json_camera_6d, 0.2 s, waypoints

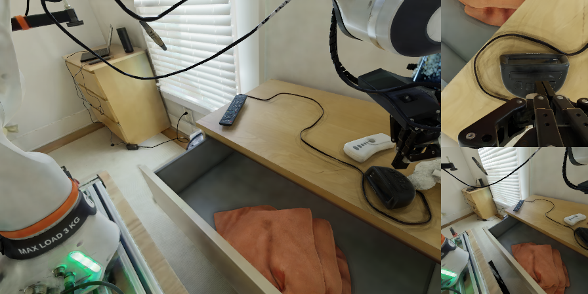R 361 31 429, 11 77 63, 3 -63 78, 0. Camera 422, -12 -77 -62
{"arm": {"position": [0.361, 0.031, 0.429], "rotation": [-0.994, 0.064, 0.093, 0.032, -0.631, 0.775], "gripper": 0.000}}

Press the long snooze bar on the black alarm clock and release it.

{"arm": {"position": [0.357, 0.045, 0.437], "rotation": [-0.993, 0.075, 0.095, 0.026, -0.630, 0.776], "gripper": 0.000}}
